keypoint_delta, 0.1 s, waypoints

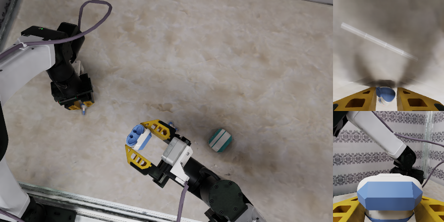R -58 538 83, -81 -20 54, 56 0 83, 44. L -236 765 210, 9 96 -28, 95 0 30, 16. Camera 779, -1 97 24, 100 1 0

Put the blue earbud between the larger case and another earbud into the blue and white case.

R500499500506502509494502491 L505480500496500499504500501
